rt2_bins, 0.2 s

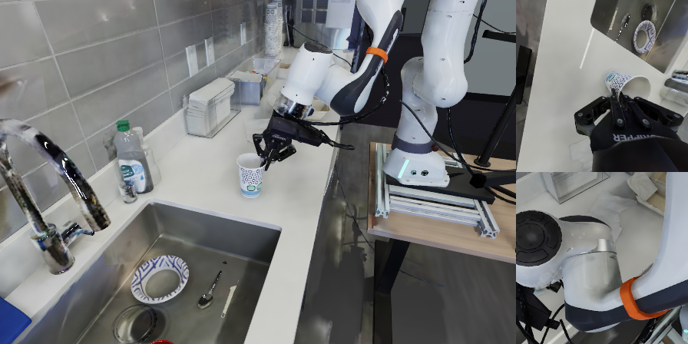R 425 352 271, 32 14 -94, 86 38 35, 9. Camera 214 1039 742, 26 -78 -57, -95 -32 0

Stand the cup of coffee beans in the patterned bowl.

0 133 130 129 131 120 128 229
